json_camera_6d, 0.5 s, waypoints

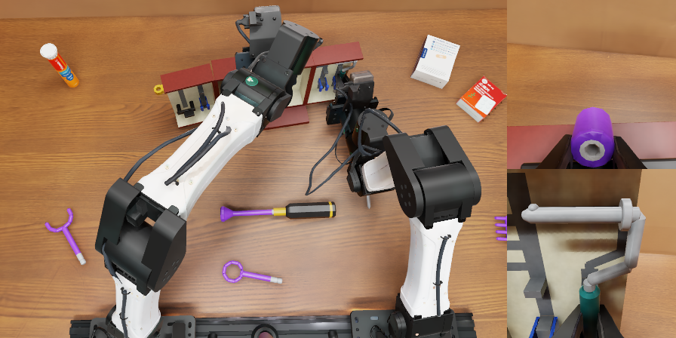R 193 -196 945, -17 -89 42, 99 -16 6, 10. L 15 -216 803, -9 -54 84, 99 -11 3, 26. Camera 919, 0 -32 -95
{"right": {"position": [0.193, -0.196, 0.945], "rotation": [-0.016, -0.423, -0.906, 0.986, -0.160, 0.057], "gripper": 0.010}, "left": {"position": [0.015, -0.216, 0.803], "rotation": [-0.076, -0.834, -0.547, 0.993, -0.113, 0.034], "gripper": 0.026}}

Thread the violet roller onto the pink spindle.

{"right": {"position": [0.194, -0.199, 0.946], "rotation": [-0.015, -0.423, -0.906, 0.987, -0.153, 0.055], "gripper": 0.024}, "left": {"position": [0.016, -0.200, 0.828], "rotation": [-0.043, -0.873, -0.486, 0.995, -0.079, 0.054], "gripper": 0.000}}
